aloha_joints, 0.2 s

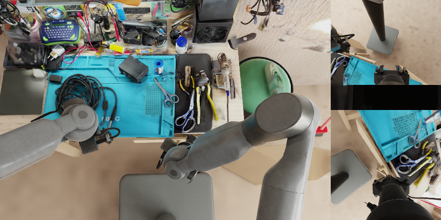R joints 42 77 -108 119 136 -27 60, 373 -102 -46, 36 -20 -91, 77 -48 41, 0. L joints 104 43 -62 -120 -10 -18 60, 339 231 103, -8 0 -100, -33 94 3, 60. Camera 180 7 1074, 28 -1 -96, -3 -100 0
[1.820, 0.749, -1.076, -2.096, -0.166, -0.313, 1.044, 0.67, 0.738, 1.341, -1.891, 2.078, 2.378, -0.473, 1.052, 0.00]

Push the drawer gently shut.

[1.820, 0.749, -1.076, -2.096, -0.166, -0.313, 1.044, 0.67, 0.741, 1.339, -1.892, 2.075, 2.372, -0.469, 1.056, 0.00]
